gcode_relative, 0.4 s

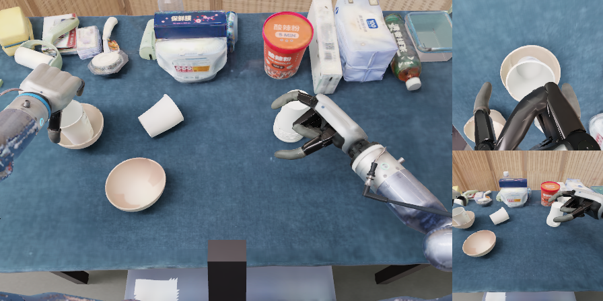R 343 -91 165, 0 100 0, 100 0 0, 88, tips -33 69 139, -34 150 136, -35 79 81, -47 80 67, -56 85 47. L 424 336 96, -2 -8 -100, 99 -17 0, 105, tips 30 61 138, 37 160 133, 33 87 75, 49 84 63, 61 85 46. Camera -1 0 701, 49 1 -87, 0 -100 -1

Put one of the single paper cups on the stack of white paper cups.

T1 G91 G1 X0.0 Y0.0 Z0.0 A0.0 B0.0 C0.0 S87.2
T2 G91 G1 X1.0 Y0.0 Z-10.4
